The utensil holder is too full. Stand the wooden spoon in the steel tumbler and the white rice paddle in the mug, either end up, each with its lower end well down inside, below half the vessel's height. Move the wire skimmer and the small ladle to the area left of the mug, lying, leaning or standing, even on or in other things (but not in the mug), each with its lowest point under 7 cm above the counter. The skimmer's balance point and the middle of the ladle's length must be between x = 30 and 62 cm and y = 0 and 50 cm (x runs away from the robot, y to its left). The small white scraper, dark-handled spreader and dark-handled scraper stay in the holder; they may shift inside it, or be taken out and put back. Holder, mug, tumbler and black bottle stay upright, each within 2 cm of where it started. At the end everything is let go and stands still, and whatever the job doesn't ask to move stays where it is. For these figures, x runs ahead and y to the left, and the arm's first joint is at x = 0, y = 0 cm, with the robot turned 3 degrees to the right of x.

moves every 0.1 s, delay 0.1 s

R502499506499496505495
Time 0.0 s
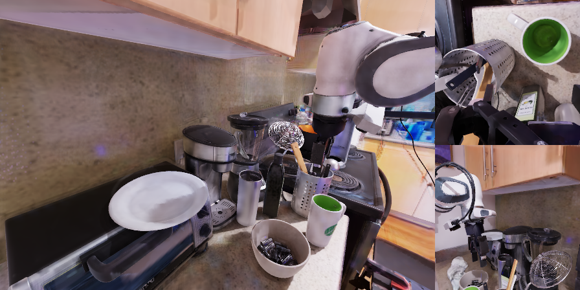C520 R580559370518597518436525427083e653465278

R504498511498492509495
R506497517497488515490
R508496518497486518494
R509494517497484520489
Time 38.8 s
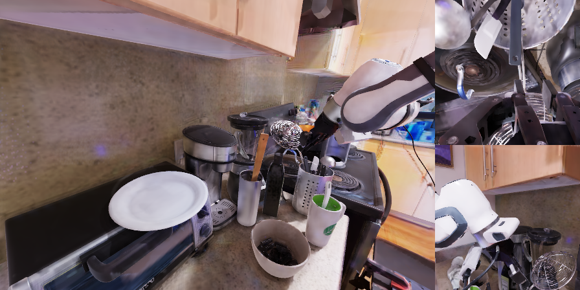C520 R587562413480585549407500463023e640463284

R501512507500493500500
R501516510500490500500
R498518512500492501500
R495516512501494501500
R493514512501496501500
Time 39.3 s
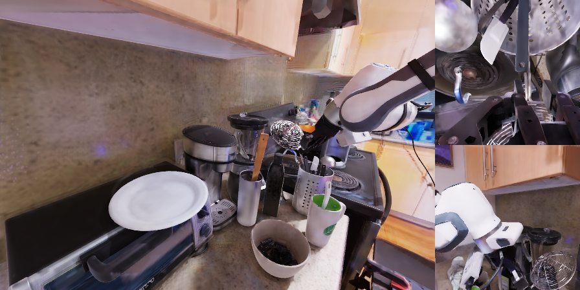C520 R588566415479586547409500458023e641463288

R493511510502497501500
R494510510502498502500
R495509510502498502500
R496509509502498502500
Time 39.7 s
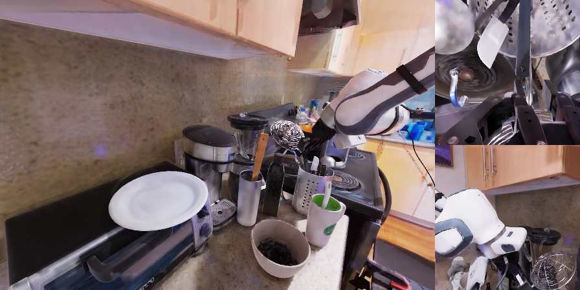C520 R587569416478586546410500456023e640463292

R496507508502498501500
R497505506
R497502505
R498501505
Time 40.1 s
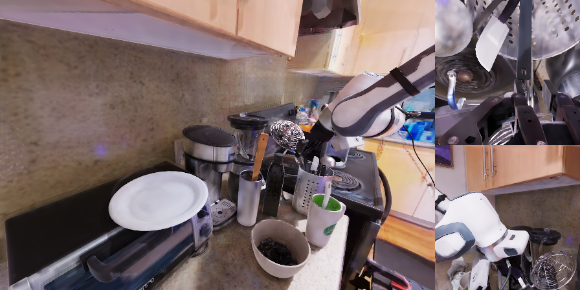C520 R587571417477586546410500456023e640463295

R498501504502498501500
R498501504
R498502503
R499501502
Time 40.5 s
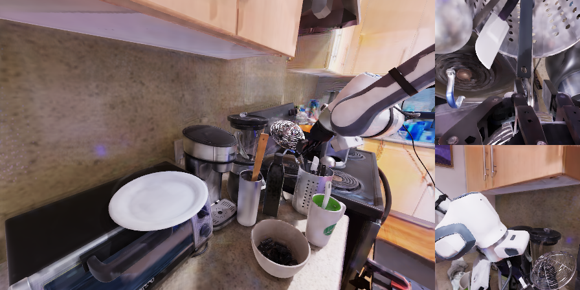C520 R586571418476585546411500455023e639463295

hold
hold
R500499500500500500476
R500499500500501500476
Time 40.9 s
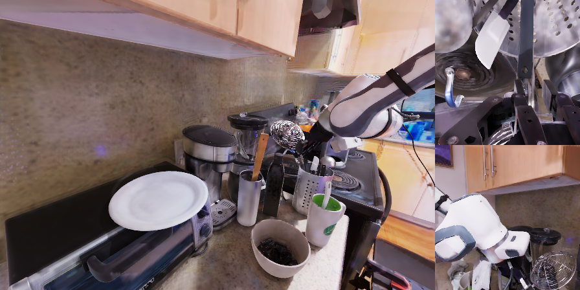C520 R586571418476585547411500454022e639463296

R500500500500501500478
R500500500500501500487
R500500500500501500489
R500500500500501500489
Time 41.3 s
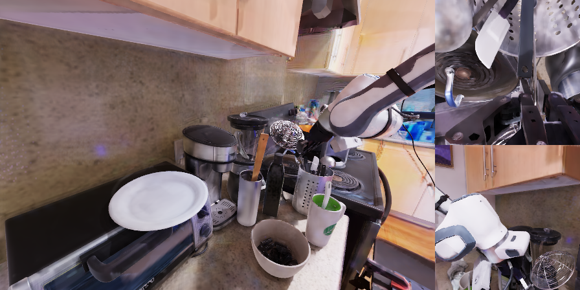C520 R586571419476585547411500454010e639463296

R500500500500501500489
hold
hold
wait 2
R501487500
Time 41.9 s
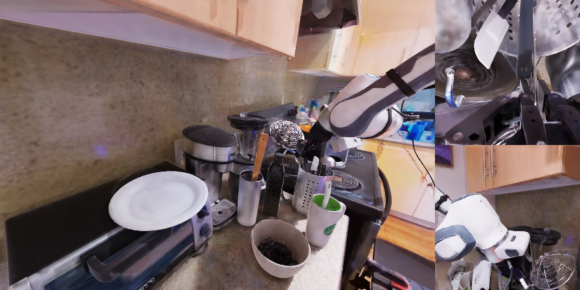C520 R586571419476585547411500455010e639463296

R501474500
R501460499
R502450496
R504438493
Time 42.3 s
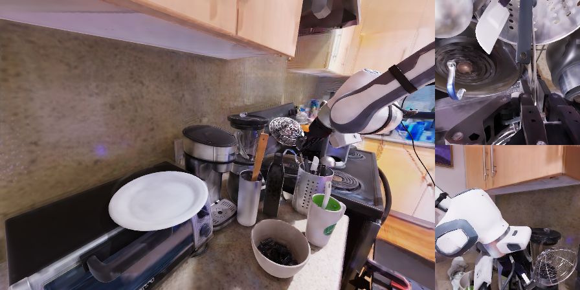C520 R585566420476585548411500455010e640463294

R506430491
R507423489
R508420488
R508419487
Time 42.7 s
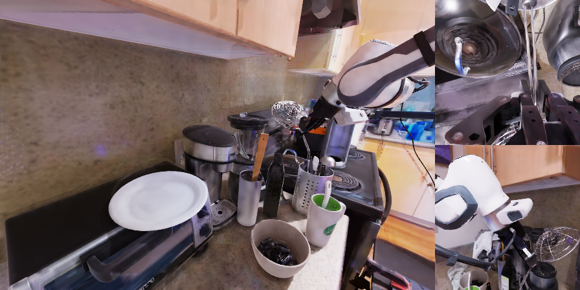C520 R586550420476584548411500455010e643463286

R508420487
R502425480496501500490
R497430473494502501490
R489452463491504501490
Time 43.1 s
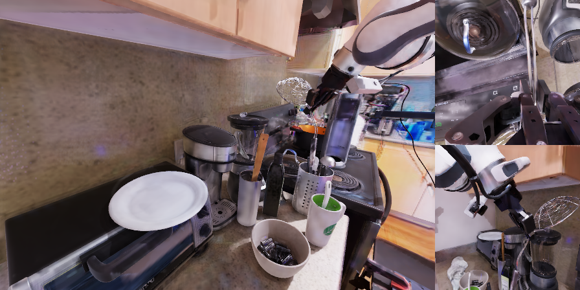C520 R587524418476585548410499456010e646464276

R483473457489506502490
R479489453488507502490
R485497464490505502490
R484499463490505502490
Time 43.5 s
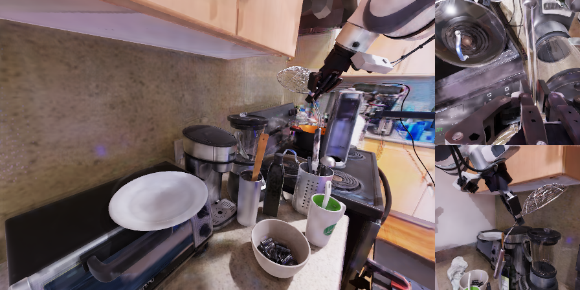C520 R582515408477588542408495461010e647465272

R483499460489506503490
R478498453488507504490
R482496461490505504490
R480495458490505504490
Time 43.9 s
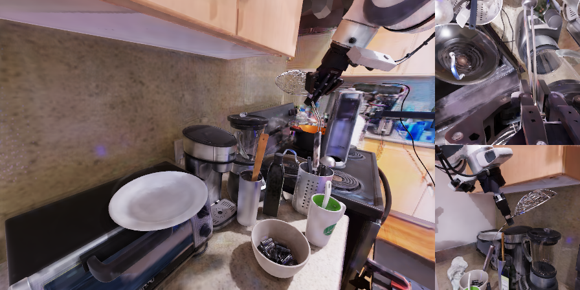C520 R577517398480592535405491470010e646466269

R479496456489505505490
R475496450487506505490
R480496459489504505490
R480495458489504505490
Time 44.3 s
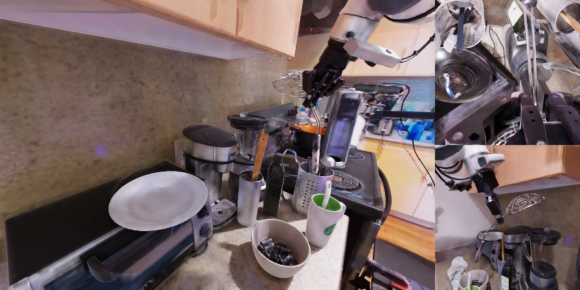C520 R571517388480594528403486478010e646467267

R479496456488505505490
R476496450487506505490
R480495459490504504490
R480495457489504505490
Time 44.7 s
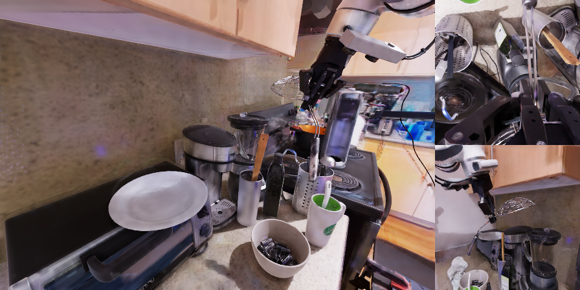C520 R565518378480596521403482486010e647467266

R479495455488505505490
R476496449486506505490
R481495458489504504490
R481497457490504505490
